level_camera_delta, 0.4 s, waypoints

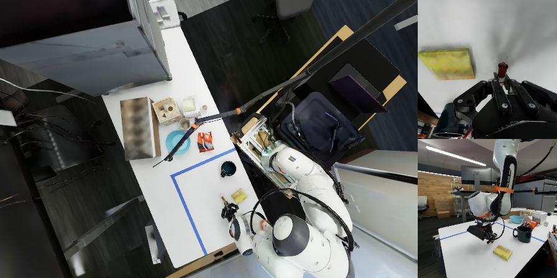R 125 1054 -426, -20 92 33, -84 1 -54, 17. Camera 1081, 0 100 4, 100 0 0

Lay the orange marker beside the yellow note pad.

R504506497497501499522
